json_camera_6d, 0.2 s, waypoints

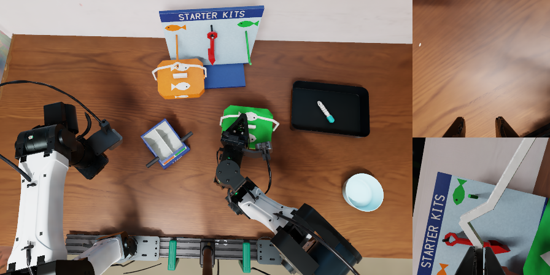R 103 -52 709, 30 -92 26, 23 33 92, 4. L -303 69 709, -1 24 97, 74 65 -16, 20. Camera 874, 0 -25 -97
{"right": {"position": [0.103, -0.052, 0.709], "rotation": [0.927, 0.213, -0.308, 0.229, 0.329, 0.916], "gripper": 0.004}, "left": {"position": [-0.303, 0.069, 0.709], "rotation": [0.668, -0.721, 0.185, 0.744, 0.649, -0.158], "gripper": 0.020}}

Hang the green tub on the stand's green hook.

{"right": {"position": [0.101, -0.093, 0.706], "rotation": [0.914, 0.236, -0.330, 0.258, 0.291, 0.921], "gripper": 0.000}, "left": {"position": [-0.303, 0.069, 0.709], "rotation": [0.669, -0.719, 0.185, 0.743, 0.650, -0.158], "gripper": 0.020}}
